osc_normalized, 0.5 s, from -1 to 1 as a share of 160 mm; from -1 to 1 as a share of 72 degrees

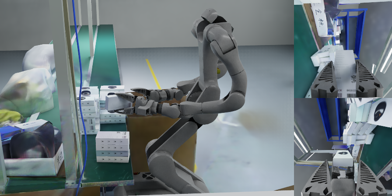R 428 -30 198, 87 49 8, 8 3 -100, 119. L 518 26 208, 94 -35 5, -7 -3 100, 93. Camera 540 1843 896, -10 -93 -34, -99 11 0

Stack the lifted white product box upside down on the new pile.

[-0.071, -0.019, -0.019, 0.004, 0.006, 0.007, -1.00, 0.105, 0.367, 0.000, 0.217, 0.044, -0.061, 0.12]
